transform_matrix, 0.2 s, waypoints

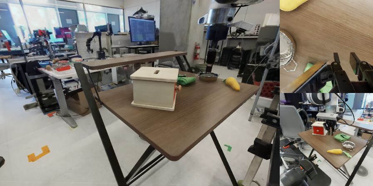R 583 -46 95, 3 1 -100, -32 95 0, 25. Camera 352 560 229, 69 -61 -38, -67 -74 -3
matrix: -0.948 -0.317 0.035 0.583 -0.317 0.948 0.008 -0.046 -0.036 -0.003 -0.999 0.095; gripper: 0.025

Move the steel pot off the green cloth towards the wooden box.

matrix: -0.917 -0.399 -0.001 0.596 -0.399 0.917 -0.001 -0.089 0.002 -0.001 -1.000 0.098; gripper: 0.035
